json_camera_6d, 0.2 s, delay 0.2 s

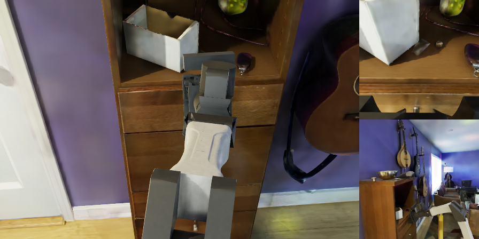R 52 -22 926, -5 -35 93, 100 -6 3, 42. Camera 806, 0 -71 -70
{"arm": {"position": [0.052, -0.022, 0.926], "rotation": [-0.047, -0.934, -0.354, 0.997, -0.063, 0.033], "gripper": 0.042}}

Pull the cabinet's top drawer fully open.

{"arm": {"position": [0.049, -0.008, 0.942], "rotation": [-0.035, -0.949, -0.313, 0.997, -0.055, 0.054], "gripper": 0.042}}
